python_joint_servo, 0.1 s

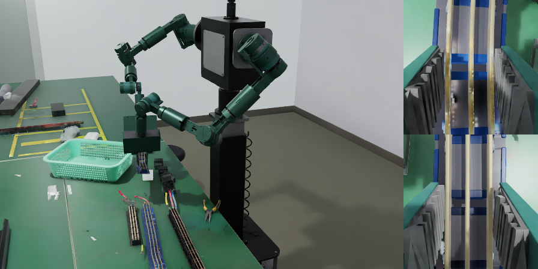R joints -29 82 2 -69 62 52 3, 408 -5 183, 11 41 -91, 97 -24 1, 27. L joints 45 89 -49 -71 -47 86 43, 429 89 182, -7 -41 -91, -99 17 0, 28. Torso joints 55. Base. Camera 789 1725 907, -34 -88 -34, -93 36 0
right.servo_j([-0.508, 1.431, 0.034, -1.200, 1.087, 0.906, 0.046])
right.gripper.move(0.027)
left.servo_j([0.782, 1.553, -0.854, -1.231, -0.827, 1.507, 0.749])
left.gripper.move(0.028)
torso.move(0.055)
base.move(0.000, 0.000, 0.000)

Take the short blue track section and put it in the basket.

right.servo_j([-0.508, 1.431, 0.033, -1.200, 1.087, 0.908, 0.047])
right.gripper.move(0.016)
left.servo_j([0.782, 1.553, -0.854, -1.230, -0.827, 1.506, 0.758])
left.gripper.move(0.050)
